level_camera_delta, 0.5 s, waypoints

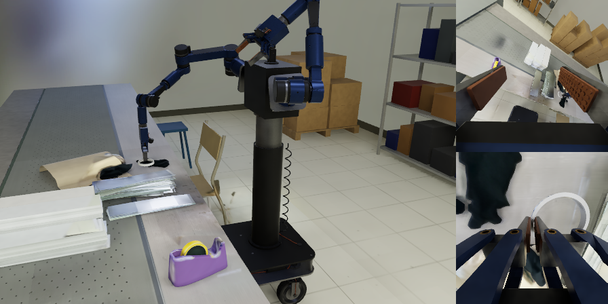R -458 792 2075, 0 100 0, 31 0 -95, 5. L 52 175 1452, -75 64 -17, -54 -43 73, 75. Base. Head 0 47. Camera 874, 0 34 94, 100 0 0

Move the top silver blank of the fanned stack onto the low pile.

R500500500500500500495 L500500500 B500474500
